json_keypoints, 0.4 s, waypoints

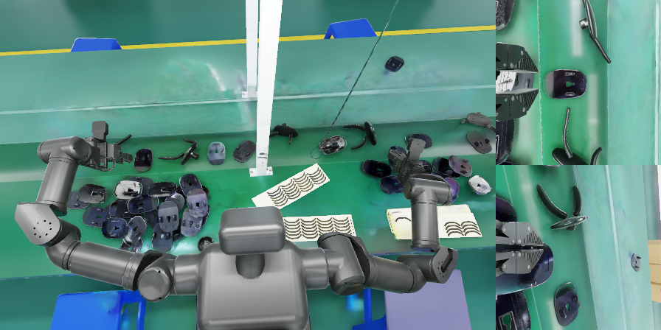R 497 -662 104, 75 -17 -64, -22 -97 -1, 6. L 507 493 165, 33 0 -95, 0 -100 0, 25. Camera -106 6 1226, 46 -2 -89, -6 -100 -1
{"right": {"points": [407.6, -642.3, 180.9, 500.3, -649.6, 103.9, 494.5, -674.9, 103.7]}, "left": {"points": [467.7, 493.4, 278.9, 506.8, 470.6, 165.5, 506.7, 515.6, 165.4]}}

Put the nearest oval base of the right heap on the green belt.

{"right": {"points": [480.6, -674.6, 156.9, 572.0, -685.1, 79.3, 567.6, -704.6, 79.3]}, "left": {"points": [467.9, 493.4, 278.4, 506.9, 470.2, 165.0, 506.9, 516.0, 164.9]}}
